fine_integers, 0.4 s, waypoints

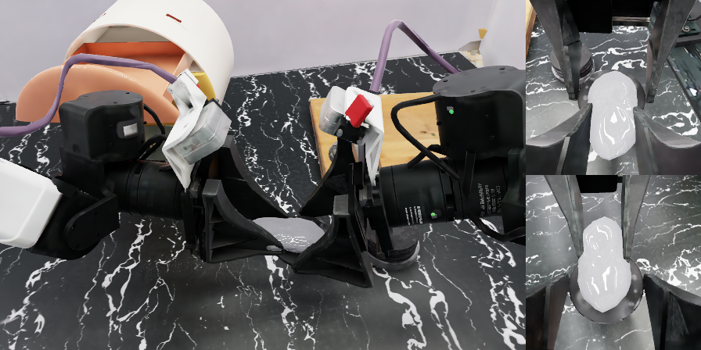R 202 -48 111, 26 91 -31, 96 -27 -1, 69. L 208 -15 115, -22 -97 -11, -98 22 3, 36. Camera -49 4 433, 73 -3 -68, -10 -99 -6
20192,-4791,11072,-16756,-12515,-11994,6900,20837,-1493,11506,11366,-13740,9749,3578

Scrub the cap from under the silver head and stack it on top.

21609,-9409,8917,-17203,-12248,-12096,5540,21898,858,11770,11686,-13417,10460,2376
